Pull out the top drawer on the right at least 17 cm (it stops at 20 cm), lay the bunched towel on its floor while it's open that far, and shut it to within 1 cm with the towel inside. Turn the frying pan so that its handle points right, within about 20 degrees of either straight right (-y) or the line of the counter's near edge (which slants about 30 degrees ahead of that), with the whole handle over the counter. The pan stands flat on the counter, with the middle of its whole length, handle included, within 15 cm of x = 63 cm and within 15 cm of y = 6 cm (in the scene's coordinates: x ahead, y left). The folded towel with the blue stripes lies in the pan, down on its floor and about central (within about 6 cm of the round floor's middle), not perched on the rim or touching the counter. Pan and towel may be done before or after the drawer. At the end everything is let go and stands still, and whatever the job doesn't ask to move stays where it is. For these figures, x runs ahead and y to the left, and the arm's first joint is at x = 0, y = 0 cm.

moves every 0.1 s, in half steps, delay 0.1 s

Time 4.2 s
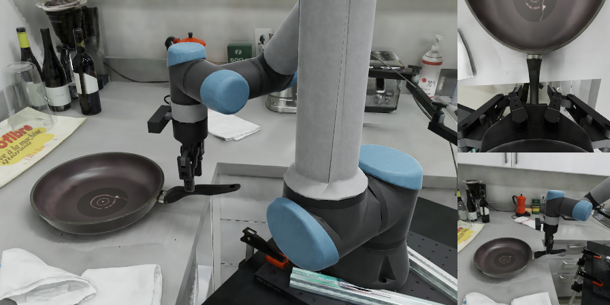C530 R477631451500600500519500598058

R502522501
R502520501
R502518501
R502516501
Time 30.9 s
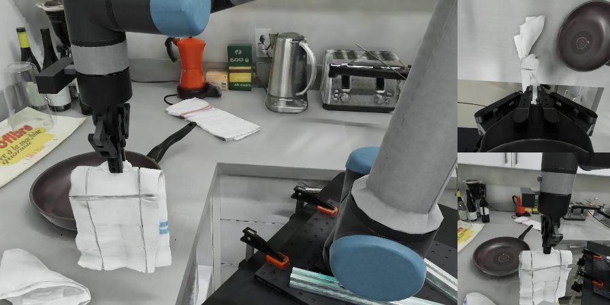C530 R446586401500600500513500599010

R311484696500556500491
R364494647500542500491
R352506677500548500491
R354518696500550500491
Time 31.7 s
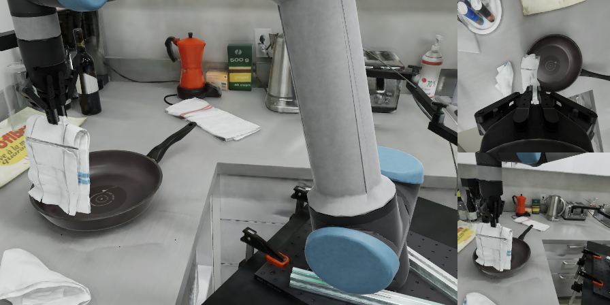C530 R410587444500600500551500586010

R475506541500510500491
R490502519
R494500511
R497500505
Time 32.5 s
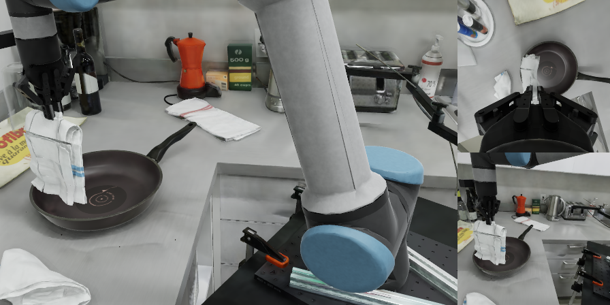C530 R407588449500600500554500584010

hold
hold
hold
hold
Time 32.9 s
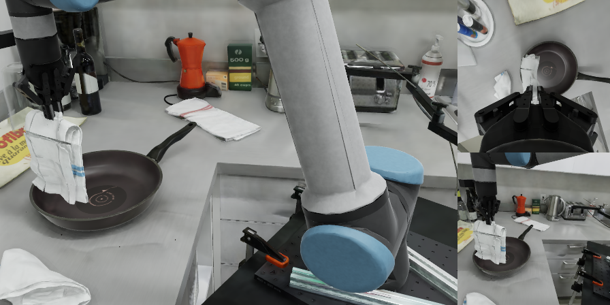C530 R407588449500600500554500584009

hold
hold
hold
hold
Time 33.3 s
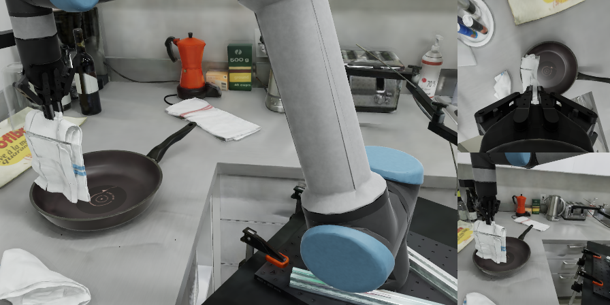C530 R407588449500600500554500584010

hold
hold
hold
hold
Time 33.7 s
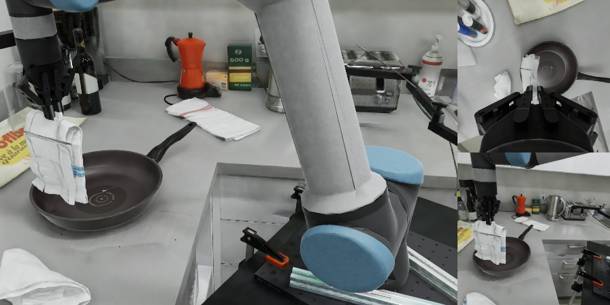C530 R407588449500600500554500584010

hold
hold
hold
hold
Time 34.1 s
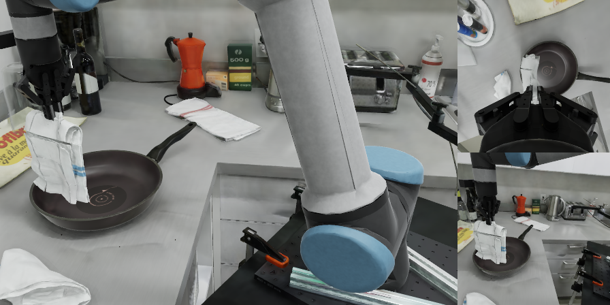C530 R407588449500600500554500584010

R500510500
R498522499
R498534499
R498544499
R498550499
R498554499
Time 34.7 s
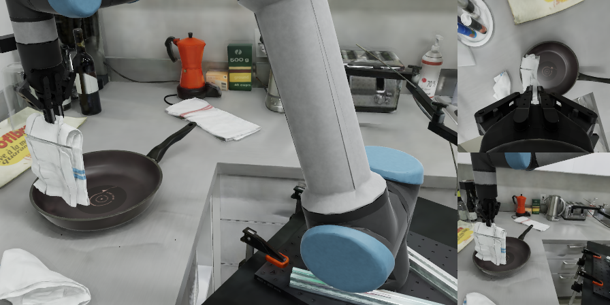C530 R407592449500600500554500584010

R498556499
R499546497
R502546501
R504546505
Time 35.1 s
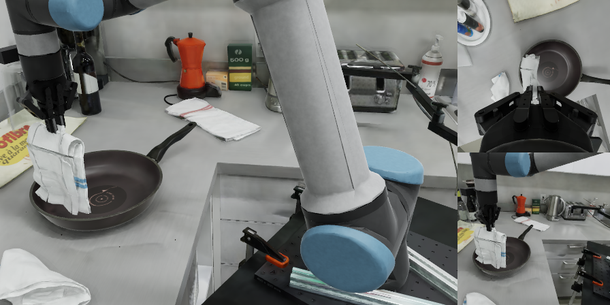C530 R407597449500600500554500584009

R504550509
R507552513
R509554514
R508554515
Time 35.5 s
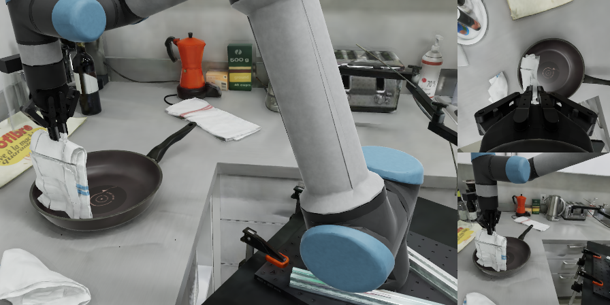C530 R407602450500600500554500584010

R507546513
R510540519
R516536525
R520534531
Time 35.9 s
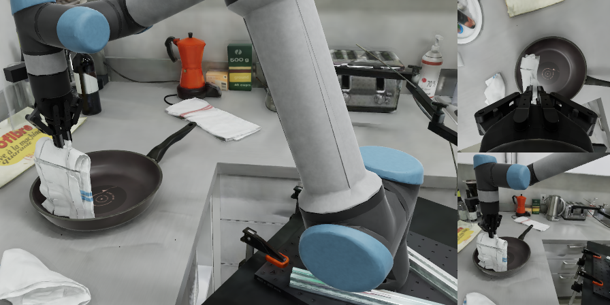C530 R408606451499600500554500584010

R522534535
R524534536
R525534538
R525534538
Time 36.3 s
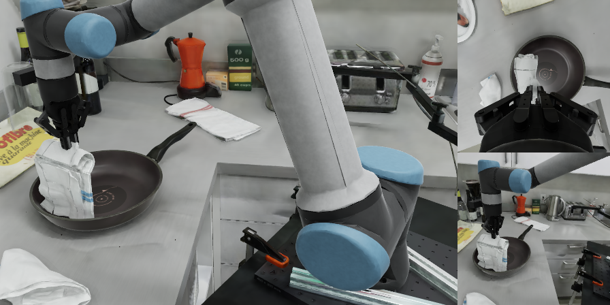C530 R410609455499600500554500584010

R520530531
R521530529
R521530529
R521532532
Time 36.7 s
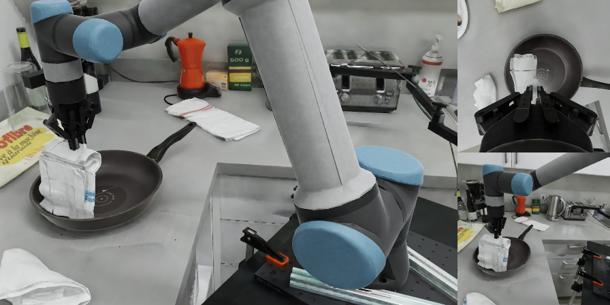C530 R412612459499600500554500584010

R522534535
R524534536
R524536536
R524536536
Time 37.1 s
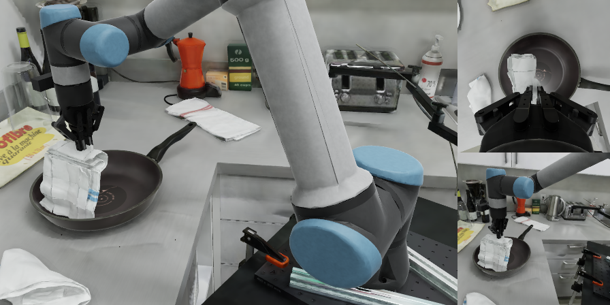C530 R415615463499600500554500584010

R521530529
R519530528
R521532529
R520534531
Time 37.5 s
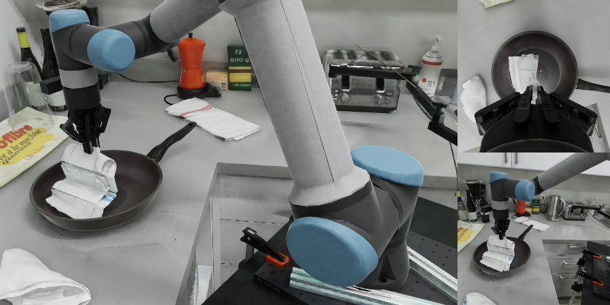C530 R417618466500600500554500584010

R521538532
R522538535
R522540535
R522540535
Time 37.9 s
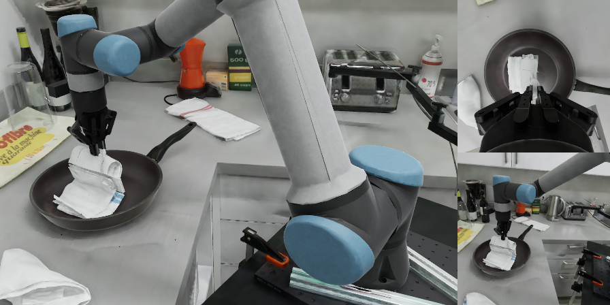C530 R420622470500600500554500584010

R520532527
R518534526
R518536526
R520538527
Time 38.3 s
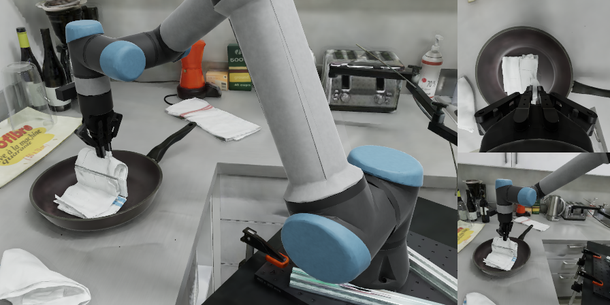C530 R422625473500600500554500584010

R521542529
R521542529
R521544529
R521544529
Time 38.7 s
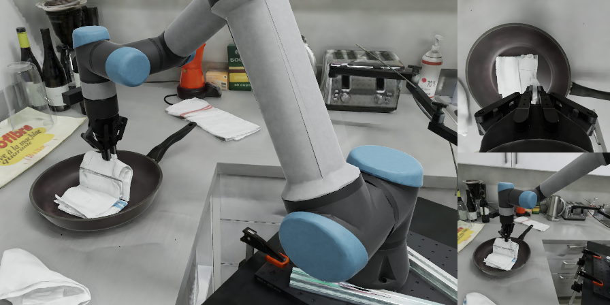C530 R424629477500600500554500584010

R517536523
R515538522
R515540519
R515544519
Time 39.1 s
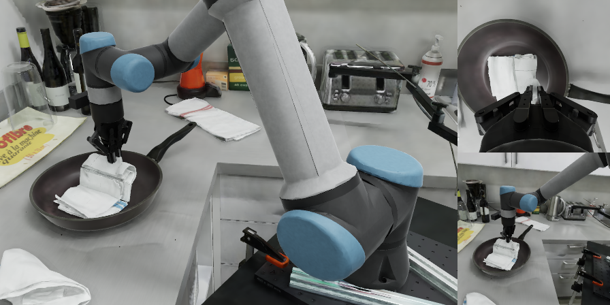C530 R425633479500600500554500584010

R515548519
R516550520
R516552520
R516552520
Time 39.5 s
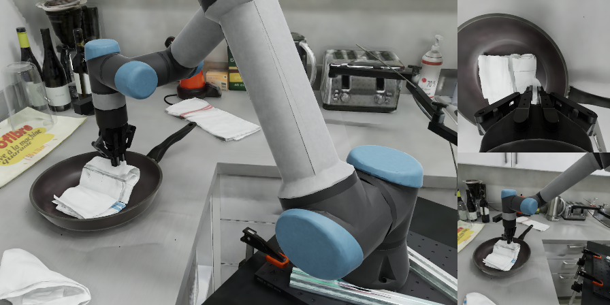C530 R427638482500600500554500584009

R512542516
R511536513
R509532509
R508528507
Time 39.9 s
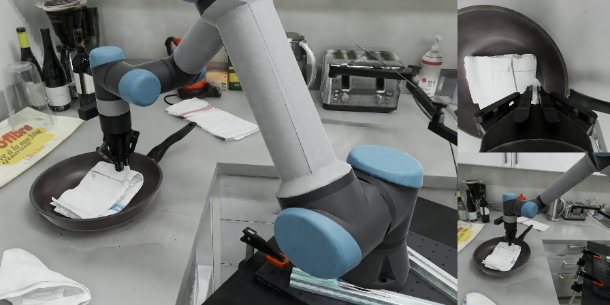C530 R428642483500600500554500584009

R506526506
R504520505499500497526
R505516503499500497526
R504512502501500498526
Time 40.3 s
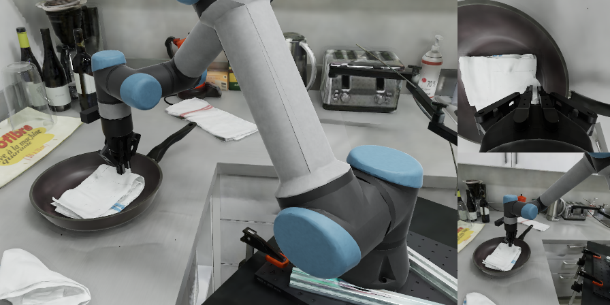C530 R429644484500600500554500584009

R504510502500500500526
R502508501500500500516
R502508501
R502506501
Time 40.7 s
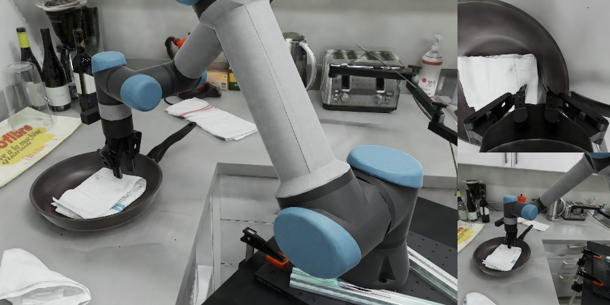C530 R429645484500600501554500584035

R502506501
hold
hold
hold
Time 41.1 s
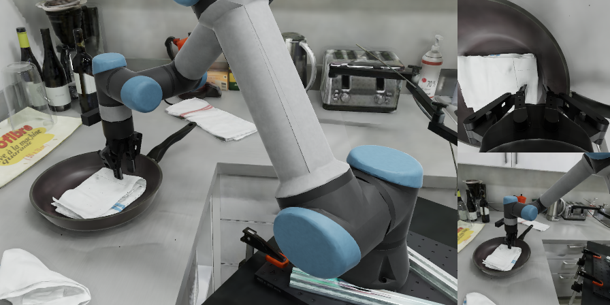C530 R429646484500600500554500584036

hold
R498486499
R498474499
R497462496
R496452498
R495446497
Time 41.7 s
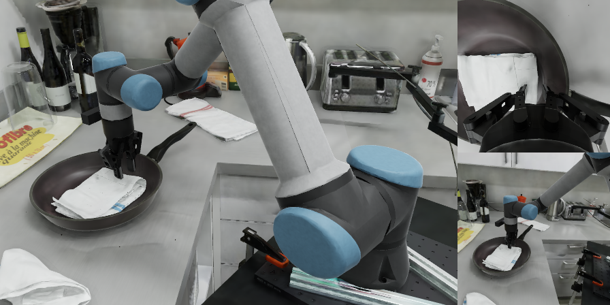C530 R429644484501600500554500584036

R495444497
R493442496
R493448496
R494448494500500500486
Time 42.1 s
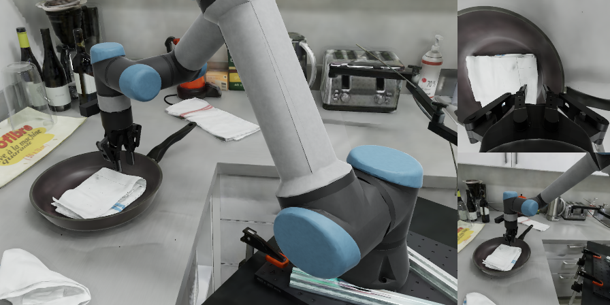C530 R429639484501600500554500584036

R492448493500500500486
R492446493502500501486
R492444493
R491442491
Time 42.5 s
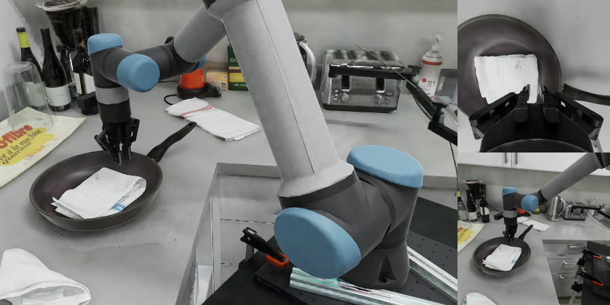C530 R429633483501600499554500584022

R491442491
R491442491
R492448493
R492448493
